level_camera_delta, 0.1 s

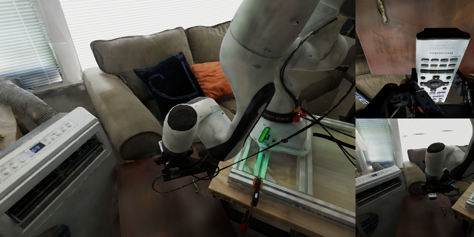R -23 614 506, -10 92 38, -96 1 -27, 51. Camera 765, 0 63 78, 100 0 0

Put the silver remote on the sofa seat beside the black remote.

R507498544497498501460
